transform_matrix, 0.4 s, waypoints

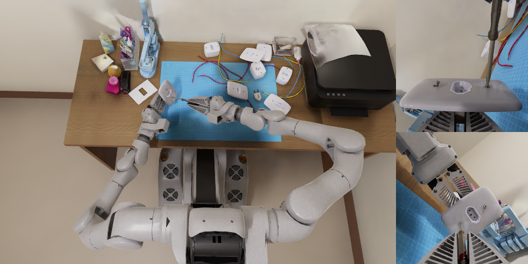R 535 76 129, 41 83 -38, 64 4 77, 12. L 601 204 94, 96 -30 -1, -15 -44 -89, 12. Camera -15 55 1252, 34 -1 -94, 1 -100 2
right matrix: -0.653 0.640 0.405 0.535 0.554 0.040 0.831 0.076 0.516 0.767 -0.381 0.129; gripper: 0.012
left matrix: -0.257 -0.148 0.955 0.601 -0.849 -0.438 -0.296 0.204 0.462 -0.887 -0.012 0.094; gripper: 0.012

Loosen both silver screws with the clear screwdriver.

right matrix: -0.653 0.642 0.403 0.534 0.554 0.041 0.832 0.076 0.517 0.766 -0.382 0.128; gripper: 0.000
left matrix: -0.257 -0.149 0.955 0.604 -0.849 -0.437 -0.297 0.209 0.462 -0.887 -0.014 0.090; gripper: 0.000
